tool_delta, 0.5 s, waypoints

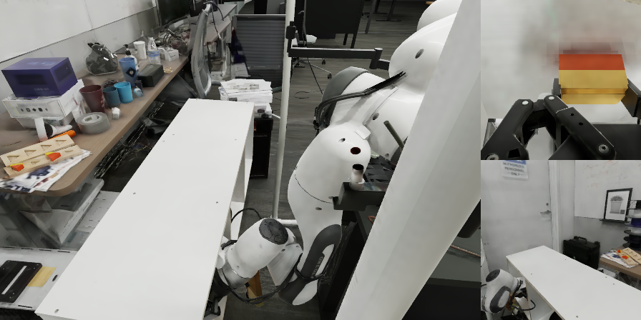R -117 759 348, -56 83 -7, 8 -2 -100, 64. Camera 497, 0 60 80, 100 0 0

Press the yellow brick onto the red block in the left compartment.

R497501511500497496460
